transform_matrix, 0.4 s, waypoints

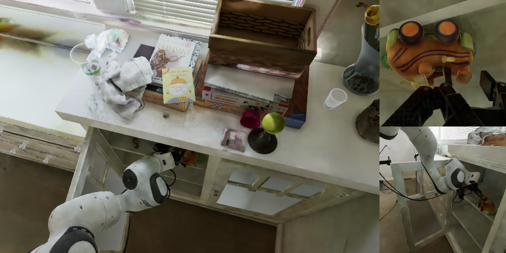R 762 -103 68, 62 -39 -67, 55 83 3, 43. Camera 332 -178 1112, 46 1 -89, 3 -100 0
matrix: -0.551 0.553 0.625 0.762 0.390 0.833 -0.393 -0.103 -0.738 0.027 -0.674 0.068; gripper: 0.043

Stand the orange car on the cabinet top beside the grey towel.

matrix: -0.550 0.558 0.621 0.764 0.391 0.829 -0.399 -0.105 -0.738 0.024 -0.675 0.065; gripper: 0.000
